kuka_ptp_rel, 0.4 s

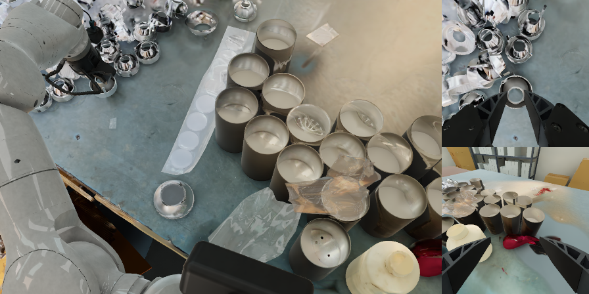R joints 12 56 -6 -128 55 32 48, 255 -422 245, 76 29 -58, 36 -93 1, 89. L joints 154 44 -97 -57 -118 39 -27, 482 516 72, 19 -1 -98, -5 -100 1, 37. Camera -2 1 989, 41 16 -90, 36 -93 0

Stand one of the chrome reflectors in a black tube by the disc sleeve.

L: PTP_REL {A1 -1.12, A2 -0.01, A3 0.14, A4 -0.72, A5 0.23, A6 0.37, A7 0.09}
L: GRIP(31.6)
